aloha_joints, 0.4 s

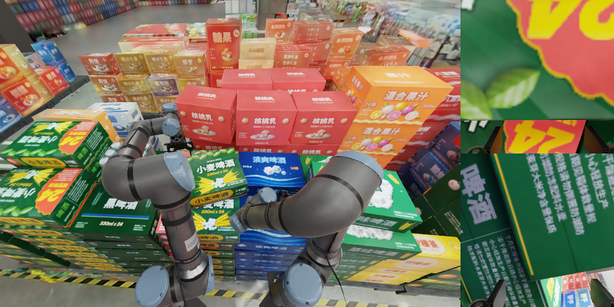R joints -48 -100 -138 -106 51 96, 281 -405 1013, -14 -97 -21, -32 -16 93, 87. L joints -77 -114 -80 -84 90 -181, 629 262 1094, -14 -4 -99, -25 97 -1, 87. Camera -120 -32 1865, 71 2 -71, -1 -100 -3
[-1.338, -1.991, -1.394, -1.467, 1.563, -3.162, 0.99, -0.844, -1.745, -2.415, -1.844, 0.893, 1.682, 0.99]

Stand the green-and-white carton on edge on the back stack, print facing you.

[-1.338, -1.991, -1.394, -1.467, 1.563, -3.162, 0.99, -0.920, -1.732, -2.448, -1.821, 0.819, 1.662, 1.00]
